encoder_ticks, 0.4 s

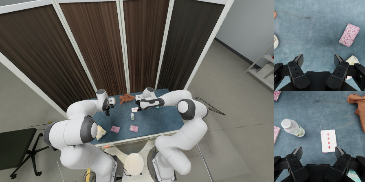R joints -53 36 65 -133 -25 151 -105, 508 -58 116, 1 35 -94, 100 -2 0, 75. L joints -34 -5 34 -146 5 142 36, 447 254 164, 0 1 -100, -100 -10 0, 70. Camera -124 -23 1151, 65 -3 -76, -6 -100 -1
1445,2459,2791,531,1763,3766,849,75,1666,1991,2437,383,2103,3663,2461,70

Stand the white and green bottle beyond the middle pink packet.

1471,2452,2774,547,1764,3763,871,75,1666,1991,2437,383,2103,3663,2461,70
